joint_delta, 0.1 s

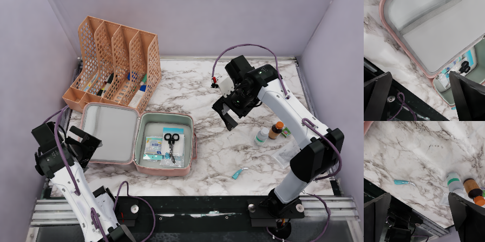R joints 28 96 97 -77 -4 -18, 278 -151 207, 17 18 -97, 73 -69 0, 86. L joints 36 43 53 -71 14 -28, 148 347 187, 51 9 -86, 76 -50 41, 88. Camera -172 50 968, 50 -1 -87, -1 -100 1

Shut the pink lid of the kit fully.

R500500500500500500501 L626459441540637513501
